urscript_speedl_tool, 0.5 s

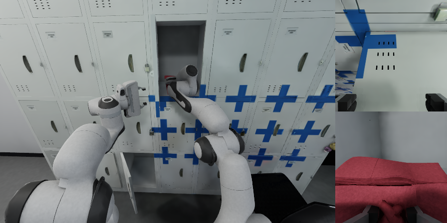R 62 299 1068, -25 47 85, 96 2 27, 27. L -138 302 788, 85 0 53, 0 -100 0, 78. Camera 1015, -1 45 89, 100 1 0

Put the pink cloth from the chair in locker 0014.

speedl(in_tool([-0.015, 0.004, 0.034, -0.01, 0.01, 0.00]), a=5) # right
rq_move(255) # right
speedl(in_tool([0.001, 0.001, 0.000, 0.00, 0.00, 0.00]), a=5) # left
rq_move(0) # left
